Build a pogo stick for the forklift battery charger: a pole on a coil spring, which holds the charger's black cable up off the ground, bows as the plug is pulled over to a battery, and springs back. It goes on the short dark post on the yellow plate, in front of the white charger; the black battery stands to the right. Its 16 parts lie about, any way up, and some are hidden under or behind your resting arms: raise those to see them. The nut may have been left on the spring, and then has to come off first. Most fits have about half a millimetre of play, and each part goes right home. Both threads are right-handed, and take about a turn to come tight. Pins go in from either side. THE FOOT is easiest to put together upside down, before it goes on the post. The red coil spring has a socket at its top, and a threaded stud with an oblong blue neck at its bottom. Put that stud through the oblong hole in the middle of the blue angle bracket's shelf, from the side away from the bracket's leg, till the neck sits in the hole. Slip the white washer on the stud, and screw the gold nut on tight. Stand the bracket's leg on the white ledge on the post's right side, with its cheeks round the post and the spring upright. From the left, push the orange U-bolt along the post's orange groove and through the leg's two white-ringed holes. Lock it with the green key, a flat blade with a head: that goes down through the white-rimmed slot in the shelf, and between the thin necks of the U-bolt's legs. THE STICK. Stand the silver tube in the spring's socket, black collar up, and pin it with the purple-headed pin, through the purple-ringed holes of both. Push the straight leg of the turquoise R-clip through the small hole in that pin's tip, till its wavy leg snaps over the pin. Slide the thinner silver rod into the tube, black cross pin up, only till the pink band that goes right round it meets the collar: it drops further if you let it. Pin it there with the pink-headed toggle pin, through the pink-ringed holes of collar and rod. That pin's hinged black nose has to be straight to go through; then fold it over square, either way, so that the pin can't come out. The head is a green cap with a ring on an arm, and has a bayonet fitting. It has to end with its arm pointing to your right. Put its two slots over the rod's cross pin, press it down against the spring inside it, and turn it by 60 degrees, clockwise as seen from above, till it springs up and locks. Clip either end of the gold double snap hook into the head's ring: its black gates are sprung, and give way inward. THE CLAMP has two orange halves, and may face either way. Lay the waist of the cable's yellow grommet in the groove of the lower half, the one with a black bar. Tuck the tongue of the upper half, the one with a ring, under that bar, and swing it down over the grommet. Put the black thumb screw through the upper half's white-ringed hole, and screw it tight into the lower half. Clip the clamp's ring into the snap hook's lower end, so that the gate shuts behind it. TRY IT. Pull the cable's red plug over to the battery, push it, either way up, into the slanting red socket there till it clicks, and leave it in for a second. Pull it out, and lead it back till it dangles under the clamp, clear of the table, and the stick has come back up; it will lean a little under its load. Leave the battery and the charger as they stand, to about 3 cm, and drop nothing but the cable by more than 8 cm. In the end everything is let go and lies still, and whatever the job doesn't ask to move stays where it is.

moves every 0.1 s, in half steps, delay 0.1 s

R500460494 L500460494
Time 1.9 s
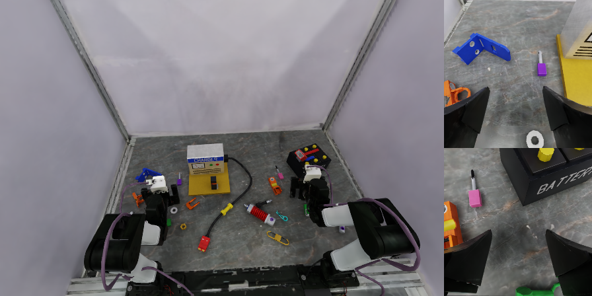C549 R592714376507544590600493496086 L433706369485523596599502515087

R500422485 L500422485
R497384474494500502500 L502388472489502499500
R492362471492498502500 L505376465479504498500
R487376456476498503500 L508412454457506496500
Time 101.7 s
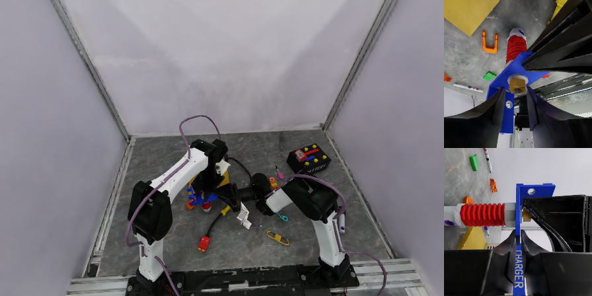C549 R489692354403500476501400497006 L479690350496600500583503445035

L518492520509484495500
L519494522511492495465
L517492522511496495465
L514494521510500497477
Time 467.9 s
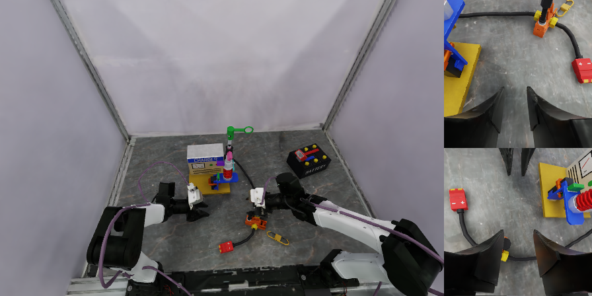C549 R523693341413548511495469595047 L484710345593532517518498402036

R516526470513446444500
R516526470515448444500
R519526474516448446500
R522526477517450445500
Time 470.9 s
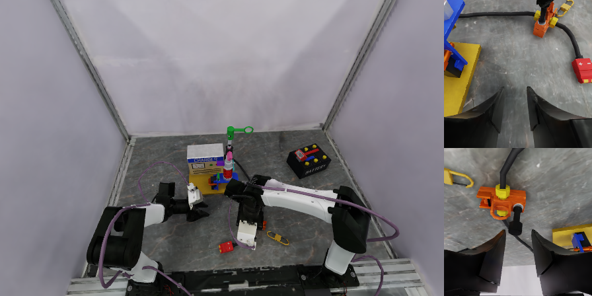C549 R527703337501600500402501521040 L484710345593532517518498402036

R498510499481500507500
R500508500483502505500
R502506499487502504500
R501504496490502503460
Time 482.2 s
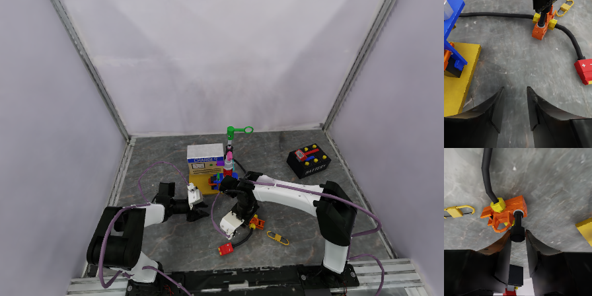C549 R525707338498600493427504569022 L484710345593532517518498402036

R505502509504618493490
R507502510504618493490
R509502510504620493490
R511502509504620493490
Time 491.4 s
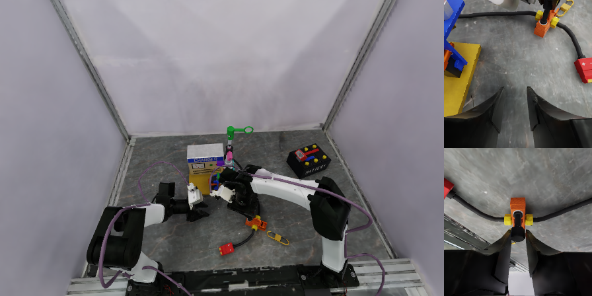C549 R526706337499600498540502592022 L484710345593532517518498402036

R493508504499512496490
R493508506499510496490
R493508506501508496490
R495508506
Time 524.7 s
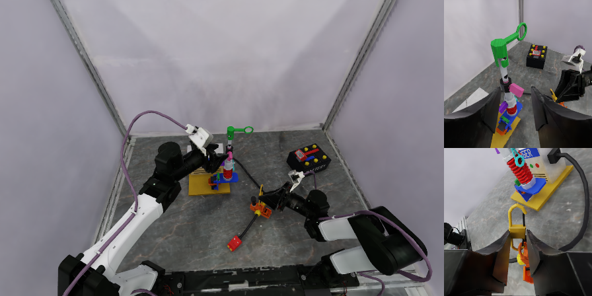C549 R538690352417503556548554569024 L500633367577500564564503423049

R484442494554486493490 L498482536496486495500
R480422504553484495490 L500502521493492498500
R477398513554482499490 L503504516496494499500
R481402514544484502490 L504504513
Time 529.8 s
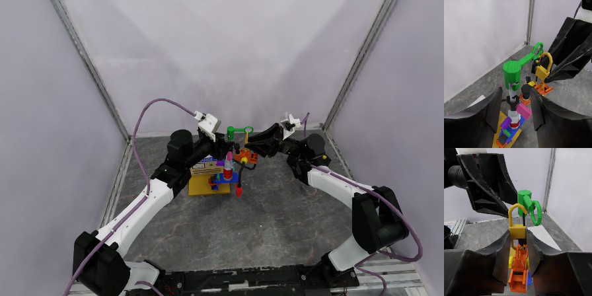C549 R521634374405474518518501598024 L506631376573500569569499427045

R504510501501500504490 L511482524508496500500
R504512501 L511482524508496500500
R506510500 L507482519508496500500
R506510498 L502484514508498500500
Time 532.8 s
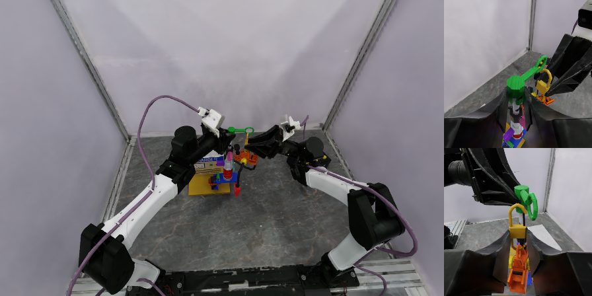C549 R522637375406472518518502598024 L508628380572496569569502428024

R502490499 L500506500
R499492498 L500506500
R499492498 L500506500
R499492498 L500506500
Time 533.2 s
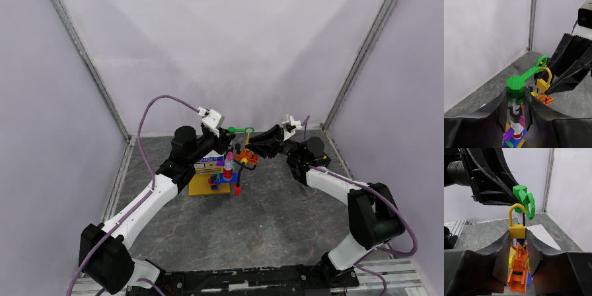C549 R522637375406472519519502598024 L508628380572496569569502428024

R499492498 L500506500
R499494498 L500506500
L500506500
L500506500
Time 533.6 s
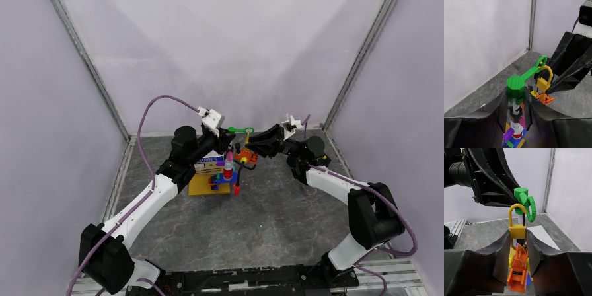C549 R522636375406472517518501598024 L508628380572496569569502428024

L500504500
R501498504 L500506500
R502498506 L500506500
R503498510 L500506500
R503502512 L500506500
R504504513 L500504500
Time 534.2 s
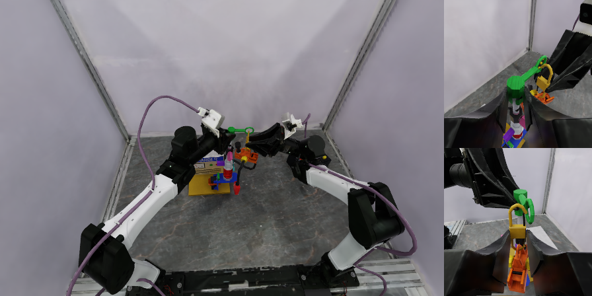C549 R523635375406472517518500598024 L508628380572496569569502428024

R501504512 L500504500
R502502514 L500504500
R504502513 L502504499
R504502515 L502504499
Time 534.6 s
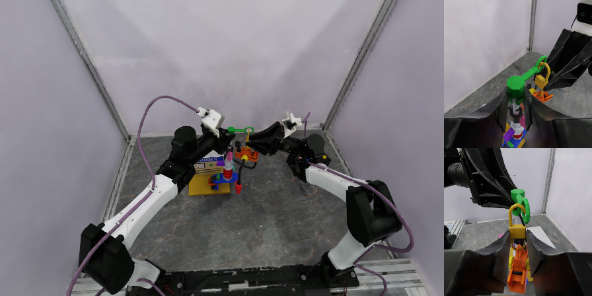C549 R523635377405472516517500599024 L508628380572496570570502428024

R504504515 L501504498
R504504513 L501504498
R503504510 L501504498
R502502508 L501504498
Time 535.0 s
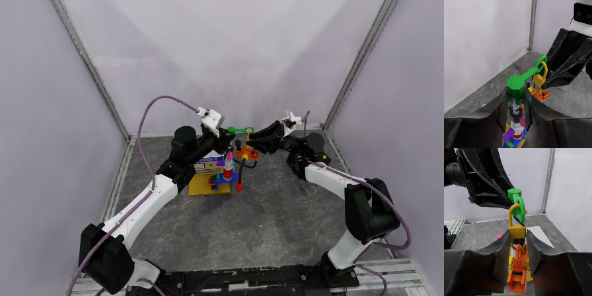C549 R523635378405472516517500599024 L508628380572496570570502428024

R502500506 L502504499
R502500506 L500504500
R502500506 L500504500
R501500504 L500504500
R501500504
L500504500
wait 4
R501504504
R501508504
R501512504 L500504500
R501516502
R501518502
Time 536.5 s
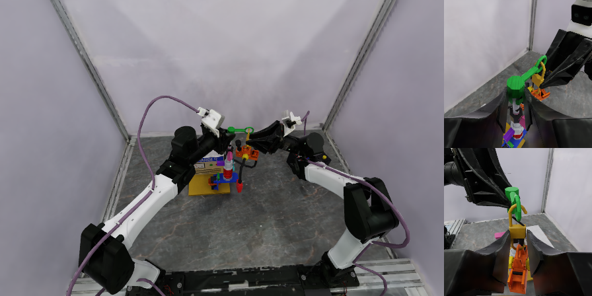C549 R523636379405472517517501598024 L508628380572496570570502428024

R500520500
R500524500
R500526500
R499524498
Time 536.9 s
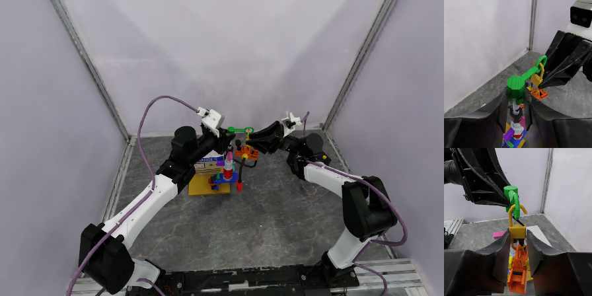C549 R523637380406472517518499598024 L508628380572496570570502428024

R499524498
R501522496
R501522496
R501522496
R501522496
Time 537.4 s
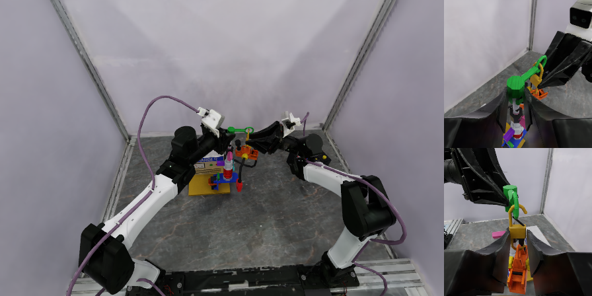C549 R523637380406471517518499598024 L508628380572496570570502428024

R499520496
R499512498
R499506498
hold
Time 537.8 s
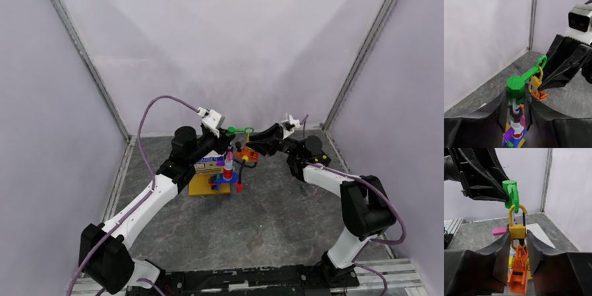C549 R523639380406472518518501598024 L508628380572496570570502428024

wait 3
R499502498500500500524
R499502498500500500524
R499502498500500500523
hold
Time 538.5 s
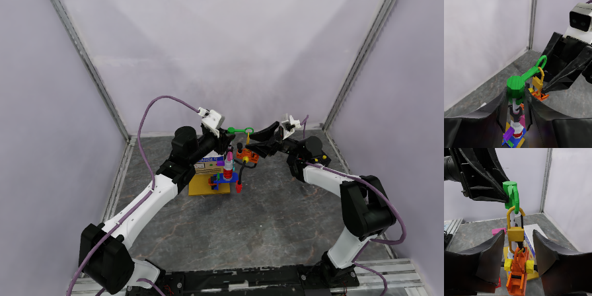C549 R523639380406471518519500598045 L508629380572497570570501428024

R498504499
R498504499
R498504499
R526506495
R555506488
R580506483
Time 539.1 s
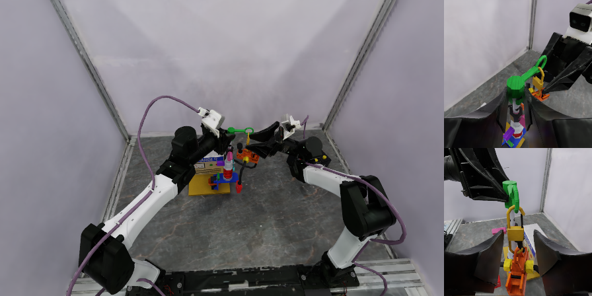C549 R525640380406471519519501598047 L508629380572497570570501428024

R590496474
R575498451503504495500 L500498500500500500514
R557506431502510491500 L500498500500500500511
R532516418496520487500 L500498500500500500540
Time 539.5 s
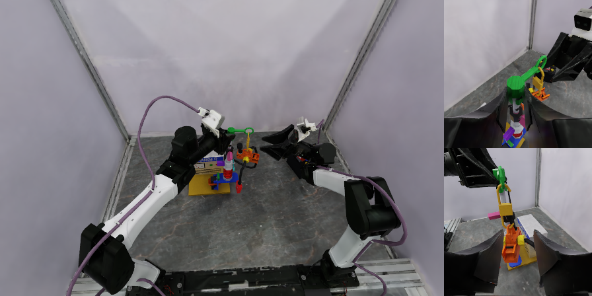C549 R539645380407473526525507597047 L508630380572498570570501428029

R515516423497530482500 L500482500508500498532
R509528439493540481500 L500464500513500494524
R506548455484546480500 L500458500514500492500
R500566465477548479500 L480460481514500492500
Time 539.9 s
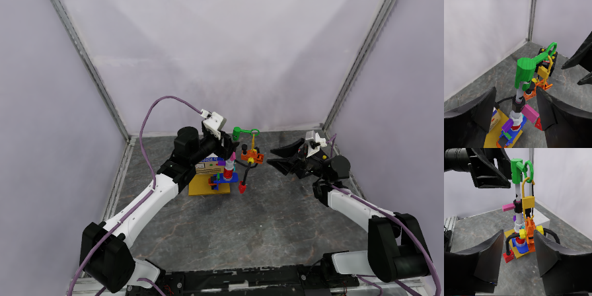C549 R543645366410478539538507592047 L508634380572504570570499428065

R500578471473550479500 L460464462515500494500
R500580477473550479500 L444480437511504495500
R501578481475550478500 L439482424509512495500
R504564493482542480500 L456480436509514495500
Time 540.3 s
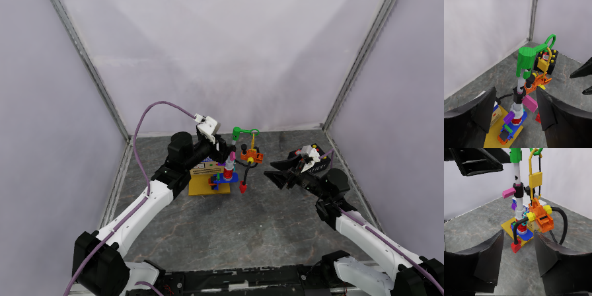C549 R541653358419489558557513581047 L503634375571502570570500429066

R503560497484540480500 L473510443506520498500
R502554499486538481500 L487542448502524501500
R496548493487536483500 L489566447499528502500
R491544490489536484500 L489564449502526501500
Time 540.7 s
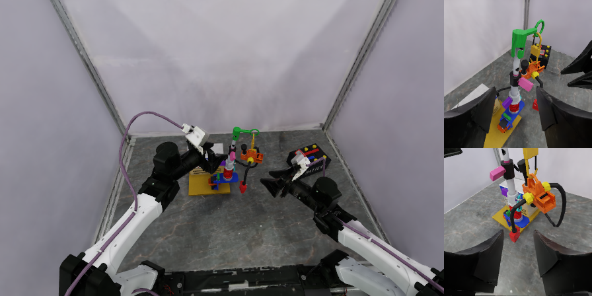C549 R539662355430503571571516569047 L497639367576502565565499424066

R492540494491538484500 L492552450508526498500
R491538496492538486500 L492544452510524497500
R488542501490540486500 L494546458512524499500
R485544506490542488500 L493548462512522499500
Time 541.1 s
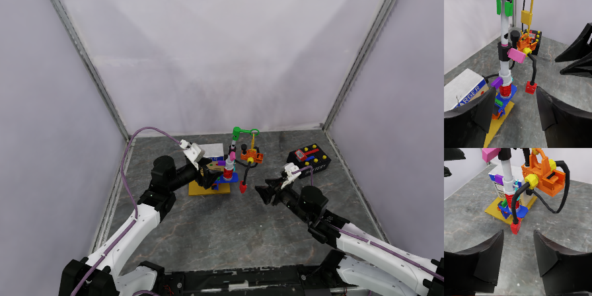C549 R535669352441513580581513557047 L494653361582506557558495418066

R483536507491540490500 L494550464514520498500
R479526506492540494500 L494554464514520498500
R473510508496540499500 L494554466515520500500
R467498508496538501500 L496552472515518500500
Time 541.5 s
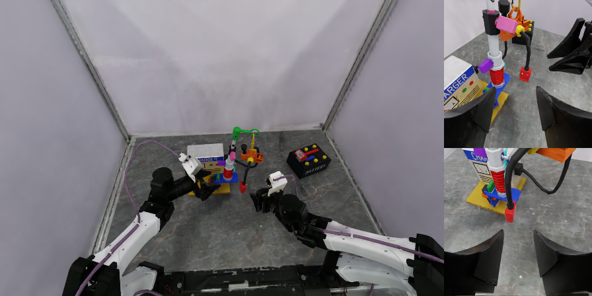C549 R533681351455525586589507544047 L493664356585507552552493415066

R462498507497538503500 L497558476515518500500
R464502506495538504500 L496566478513516501500
R468506503494536502500 L494562479513516501500
R476500503497528503500 L497536484515512500500
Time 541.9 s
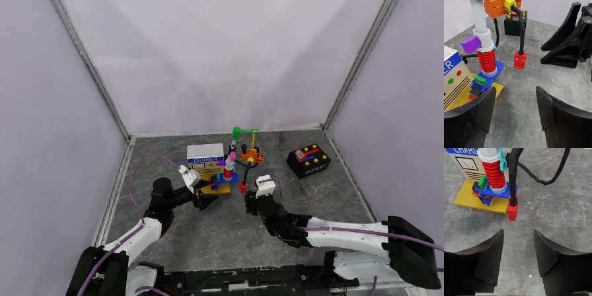C549 R527687351474531591596503527047 L491678352589508545546492411066

R486488502500518506500 L499522488516512499500
R492480502502512508500 L499516490516510499500
R490474503502506508500 L497522490514510498500
R484474503502502508500 L497524490510508499500
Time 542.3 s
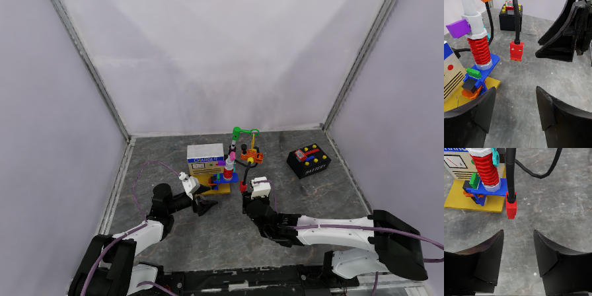C549 R527689351483533593598502517047 L490685350591506542542494410066

R482474501502500508500 L498516492510508499500
R480474502502500508500 L500508494511506501500
R482476501502498508500 L499508496511506501500
R487486499 L498512494509506502500
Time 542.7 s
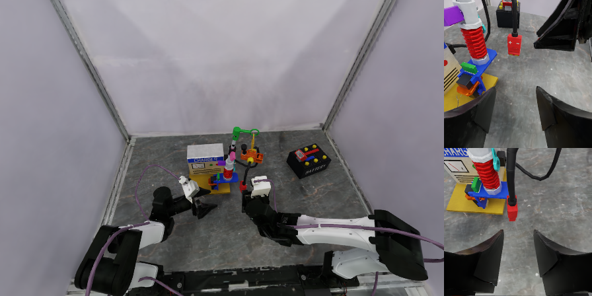C549 R526687351483532593599505516047 L490688349591506540540494409066

R496498499 L498516494506506500500
L498514494506504500500
L499506496506504500500
L499500496508504500500
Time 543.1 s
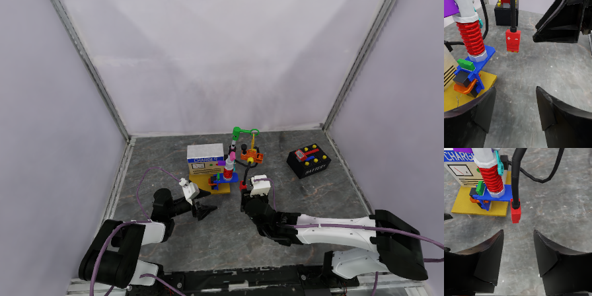C549 R525686351483531593598506516047 L490691348592506539539495408066

L499496498506504500500
L499498498506502500500
hold
hold
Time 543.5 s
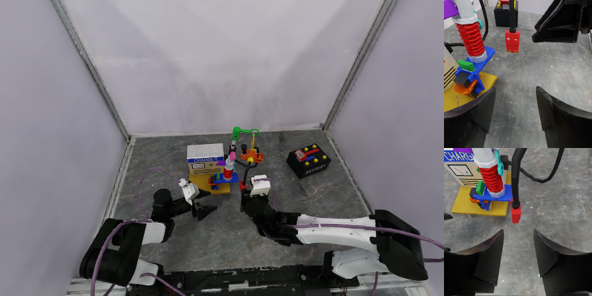C549 R525686351483531593598506516047 L490691348592505538539496408066

hold
hold
hold
R496510514503494503500
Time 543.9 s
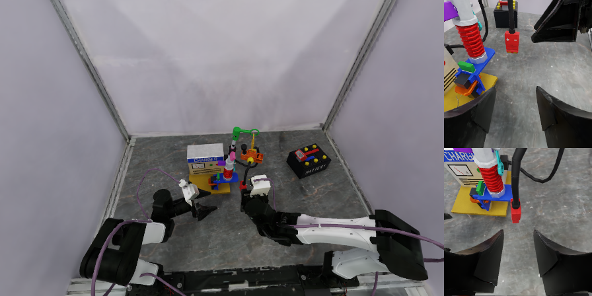C549 R525686351483531593598506517047 L490691348592504538538498408066

R492518529506490507500
R489528543509486510500
R495536549510486507500
R497524538508488506500
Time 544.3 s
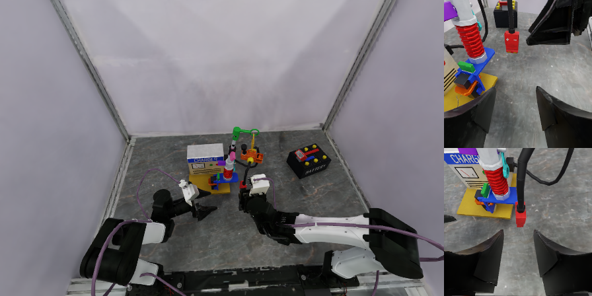C549 R523688354477529593597509521047 L490691348592504538538498408066

R491508534509490508500
R490500530508492506500
R496504524505494503500
R501510525504496499494
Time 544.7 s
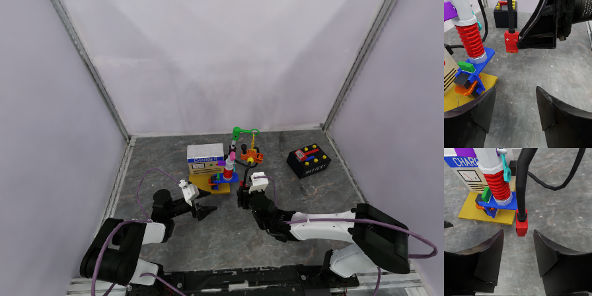C549 R521690359472526593596512525047 L490691348592504538538498408066

R500506523504498499494
R501506525502500499495
R501506525
R500500527
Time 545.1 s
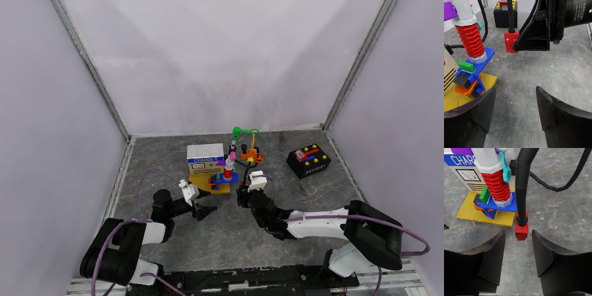C549 R520692361471526592596512527042 L490691348592504538538498408066

R496494530
R496490528
R498488521
R499486517
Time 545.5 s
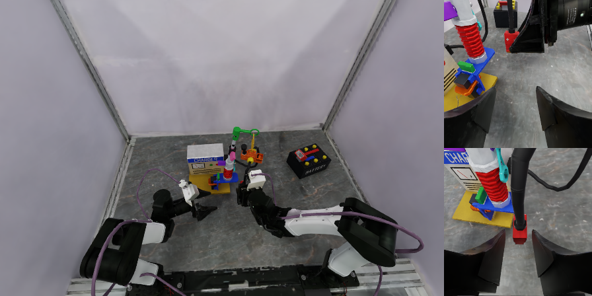C549 R520694363471527592596512526042 L490691348592504538538498408066

R500486515
R500486515
R500486515
R499488513
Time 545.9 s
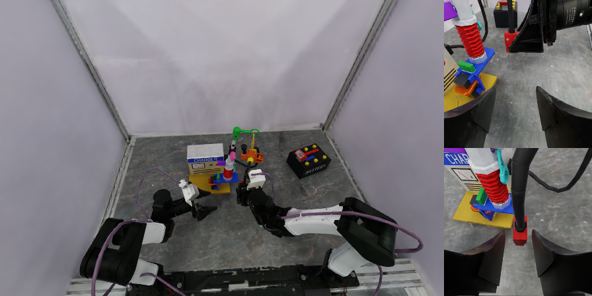C549 R520694364471526592596512527042 L490691348592504538538498408066

R500492508
R501498504
hold
hold
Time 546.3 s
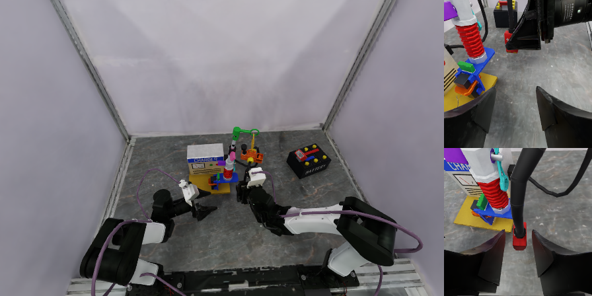C549 R520692365471525593596512526042 L490691348592504538538498408066

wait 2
R504496499
R508492498
R508492498
R508492498
R505492496500500500483
R505492496500500500483
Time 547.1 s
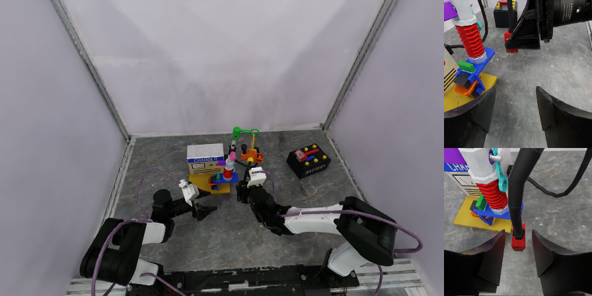C549 R520692366471525593596512526040 L490691348592504538538498408066

R505492496500500500488
R503492497
R503498497
hold
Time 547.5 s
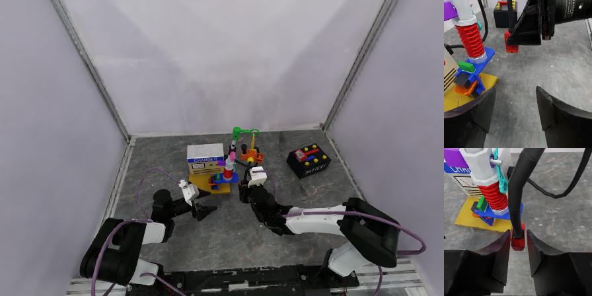C549 R521691365471524593596512526026 L490691348592504538538498408066

R501506498499500498475
R502504499499500498475
R502504499499500498483
R502504499499500498483
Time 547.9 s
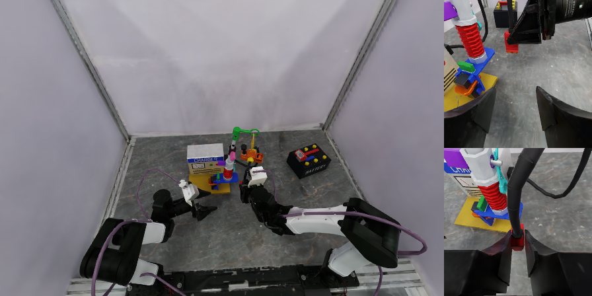C549 R521691365471524593596512526018 L490691348592504538538498408066

R502504499499500498483
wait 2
R527494500502500493490
R552484501503498489490
R578476503505498482490
R587470504505498480490
R584474509505496476490
